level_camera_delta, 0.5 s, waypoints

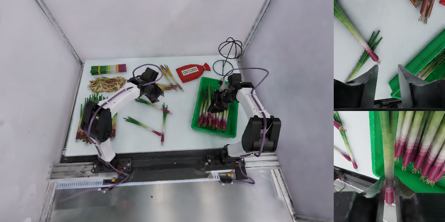R 233 839 434, -46 87 19, 87 48 -12, 13. L -47 835 516, 23 88 42, 70 -45 55, 34. Camera 963, -1 89 45, 100 1 0

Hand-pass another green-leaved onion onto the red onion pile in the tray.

R570493489495506467498 L475522498477474522501
